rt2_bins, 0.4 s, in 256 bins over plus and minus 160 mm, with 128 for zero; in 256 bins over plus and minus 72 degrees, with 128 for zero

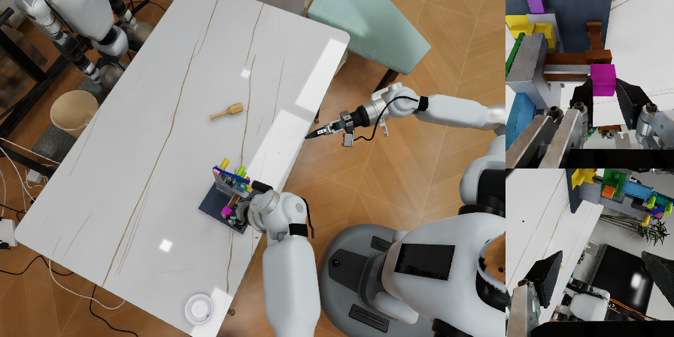R 464 -247 156, 73 63 -24, -4 40 92, 85. L 586 75 139, 50 3 -86, 8 99 9, 27. Camera 450 205 1100, 13 -28 -95, -91 -41 0

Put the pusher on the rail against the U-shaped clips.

0 128 128 128 128 128 128 42 128 128 126 127 129 128 255
